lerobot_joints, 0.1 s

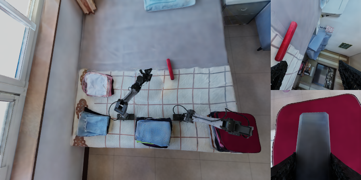R joints -106 81 106 -77 -5 -3, -76 -626 359, -9 -61 -78, -98 19 -4, 54. L joints -30 101 64 23 12 -99, 445 11 235, 72 -66 -24, 31 -1 95, 93. Camera 3 -7 1459, 21 14 -97, 1 -99 -14
{"right_j1.pos": -106.3, "right_j2.pos": 80.9, "right_j3.pos": 106.3, "right_j4.pos": -77.1, "right_j5.pos": -4.6, "right_j6.pos": -3.2, "right_grip.pos": 58, "left_j1.pos": -29.9, "left_j2.pos": 100.9, "left_j3.pos": 64.1, "left_j4.pos": 23.0, "left_j5.pos": 11.6, "left_j6.pos": -98.6, "left_grip.pos": 99}

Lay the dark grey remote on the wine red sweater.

{"right_j1.pos": -107.4, "right_j2.pos": 78.4, "right_j3.pos": 105.2, "right_j4.pos": -72.6, "right_j5.pos": 0.0, "right_j6.pos": -0.1, "right_grip.pos": 14, "left_j1.pos": -29.9, "left_j2.pos": 100.9, "left_j3.pos": 64.1, "left_j4.pos": 23.0, "left_j5.pos": 11.6, "left_j6.pos": -98.6, "left_grip.pos": 99}
